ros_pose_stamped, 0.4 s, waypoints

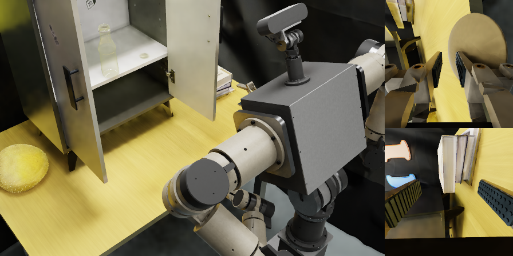R 563 -233 121, 98 -2 -17, -17 0 -99, 76. L 395 113 28, 81 -30 -50, -46 17 -87, 20. Base. Camera -450 935 1248, 56 -51 -65, -67 -74 0
right_pose: {position: {x: 0.5626, y: -0.2329, z: 0.1205}, orientation: {x: -0.537, y: 0.545, z: -0.459, w: 0.451}}
right_gripper: {position: 0.0756}
left_pose: {position: {x: 0.3949, y: 0.1129, z: 0.0275}, orientation: {x: -0.494, y: 0.710, z: -0.412, w: 0.287}}
left_gripper: {position: 0.0201}
base: {forward: 0.0000, left: 0.0000, turn_left: 0.000}

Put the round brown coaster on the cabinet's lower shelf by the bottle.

right_pose: {position: {x: 0.5628, y: -0.2326, z: 0.1206}, orientation: {x: -0.537, y: 0.545, z: -0.459, w: 0.451}}
left_pose: {position: {x: 0.3919, y: 0.1154, z: 0.0352}, orientation: {x: -0.496, y: 0.711, z: -0.409, w: 0.286}}
left_gripper: {position: 0.0230}
